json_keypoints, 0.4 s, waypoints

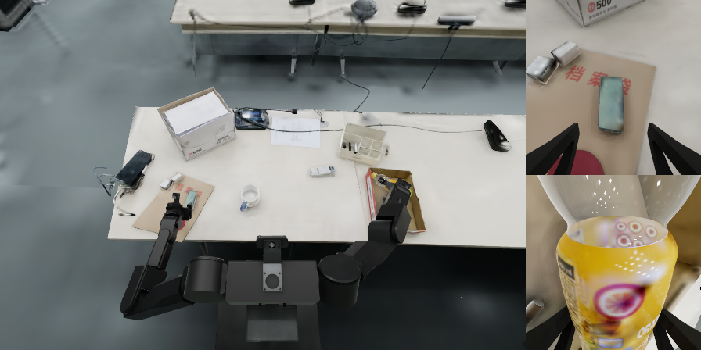R 512 -684 49, 39 -46 -80, 64 -49 59, 64. L 399 406 126, 78 -7 -62, -9 -100 1, 64. Camera -127 28 1358, 49 0 -87, 0 -100 0
{"right": {"points": [465.9, -628.7, 144.5, 485.4, -663.3, 23.6, 539.3, -704.8, 73.7]}, "left": {"points": [304.9, 414.7, 200.2, 395.1, 364.3, 126.1, 402.4, 448.1, 125.7]}}

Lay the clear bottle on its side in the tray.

{"right": {"points": [465.0, -629.7, 143.0, 488.8, -667.4, 26.5, 532.6, -701.5, 66.5]}, "left": {"points": [305.3, 414.9, 200.5, 394.9, 363.4, 126.1, 402.5, 448.6, 125.4]}}
